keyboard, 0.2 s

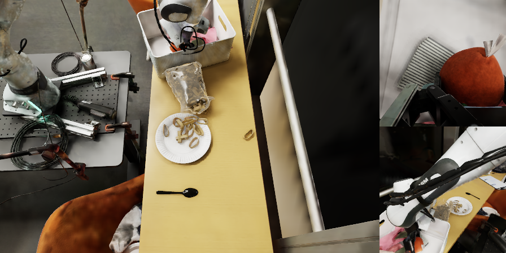R -54 899 883, -26 95 15, -54 -27 80, 69. Camera 956, 0 89 46, 100 0 0

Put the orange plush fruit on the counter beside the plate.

> d2 r6 s2 q7 x41
